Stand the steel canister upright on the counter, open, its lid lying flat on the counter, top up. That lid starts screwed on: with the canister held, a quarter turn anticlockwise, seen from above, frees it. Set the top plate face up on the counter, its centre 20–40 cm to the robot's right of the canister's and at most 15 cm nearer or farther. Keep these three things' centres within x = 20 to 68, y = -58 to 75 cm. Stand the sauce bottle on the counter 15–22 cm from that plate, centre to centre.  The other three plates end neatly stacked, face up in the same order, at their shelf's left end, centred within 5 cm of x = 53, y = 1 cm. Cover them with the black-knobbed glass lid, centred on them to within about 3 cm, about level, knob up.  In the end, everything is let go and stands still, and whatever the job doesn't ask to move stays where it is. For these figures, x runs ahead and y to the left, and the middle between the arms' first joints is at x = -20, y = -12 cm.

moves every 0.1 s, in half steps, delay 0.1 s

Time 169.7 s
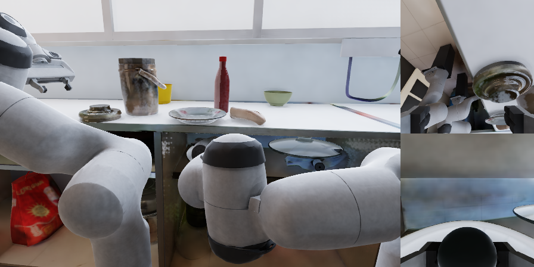C515 R523579500533515593594503466049e515555345 L378519453564572472540500592078e393508372

R475512648502498494490
R477518624500498494490e537508621
R478524602e538502603
R479534570494500498490
R481540546490502505490
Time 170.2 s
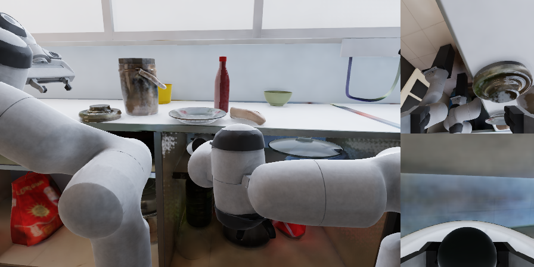C515 R522580522531514594595499468049e520556366 L378519453564572472540500592078e393508372

R482542527489502509490
R483546515487502511490
R485544511489504509490
R489540511489504509490
R491530511490504507490
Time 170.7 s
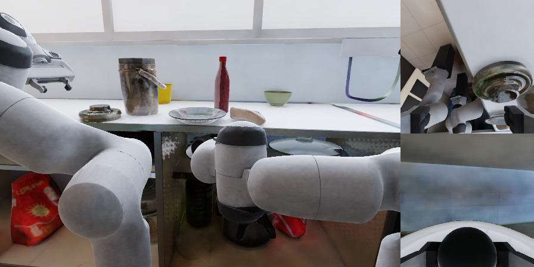C515 R520586525531518593595499469049e522555370 L378519453564572472540500592078e393508372

R493522513492502507490
R495516512494502506490
R495512512494504506490
R493512513494502506490
R493512513494502506490
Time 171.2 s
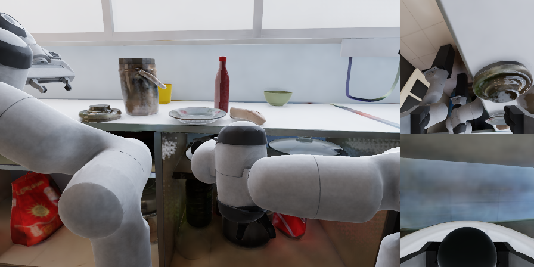C515 R520587525531519593595499468049e522555371 L378519453564572472540500592078e393508372

R493512511494502506490
R495508508496502504490
R496504504
hold
hold
